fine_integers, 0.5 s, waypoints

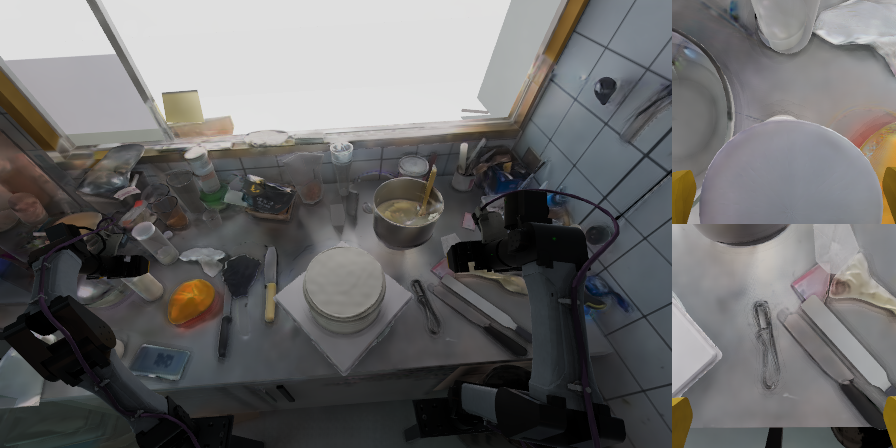R 267 -386 314, 47 1 -88, -1 -100 -1, 93. L 417 571 161, 44 -1 -90, 0 -100 1, 92. Camera -75 -54 880, 65 -2 -76, -7 -100 -3
26746,-38640,31433,-30405,229,-7545,9300,41734,57098,16074,30490,19,7104,9197

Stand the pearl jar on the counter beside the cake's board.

26745,-38638,31448,-30404,229,-7551,9300,42145,57089,14830,30533,24,7067,9272
